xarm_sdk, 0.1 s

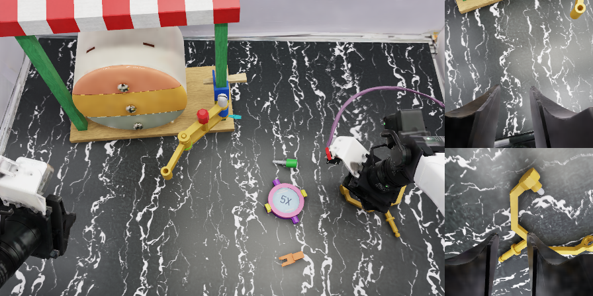R 278 -292 65, 13 24 -96, 88 -47 0, 33. L 173 278 237, 81 -17 -57, -21 -98 0, 33. Camera -7 10 853, 44 1 -90, 3 -100 0
right.set_servo_cartesian([278.0, -292.0, 65.2, 179.7, -15.8, 62.3])
right.set_gripper_position(315)
left.set_servo_cartesian([173.0, 278.4, 236.9, -179.6, -55.5, -12.6])
left.set_gripper_position(313)

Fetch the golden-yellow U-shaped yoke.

right.set_servo_cartesian([280.0, -289.9, 57.2, 179.7, -15.8, 62.2])
right.set_gripper_position(316)
left.set_servo_cartesian([173.0, 278.4, 237.2, -179.6, -55.5, -12.6])
left.set_gripper_position(310)
